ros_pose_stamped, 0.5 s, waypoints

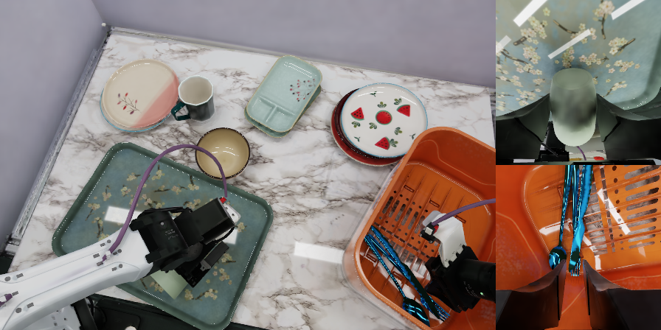R 225 -349 105, 16 35 -92, 78 -62 -10, 26. L 168 134 45, 9 -5 -99, -50 -87 -1, 66. Camera 141 -10 751, 35 8 -93, 21 -98 -1
right_pose: {position: {x: 0.2255, y: -0.3489, z: 0.1053}, orientation: {x: -0.887, y: -0.418, z: -0.151, w: 0.129}}
right_gripper: {position: 0.0260}
left_pose: {position: {x: 0.1682, y: 0.1340, z: 0.0448}, orientation: {x: 0.964, y: -0.259, z: 0.052, w: 0.010}}
left_gripper: {position: 0.0664}

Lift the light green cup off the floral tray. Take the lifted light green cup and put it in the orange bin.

right_pose: {position: {x: 0.2269, y: -0.2416, z: 0.2097}, orientation: {x: -0.927, y: -0.171, z: -0.257, w: 0.212}}
right_gripper: {position: 0.0331}
left_pose: {position: {x: 0.2117, y: 0.0966, z: 0.1433}, orientation: {x: 0.992, y: -0.012, z: -0.027, w: 0.123}}
left_gripper: {position: 0.0252}
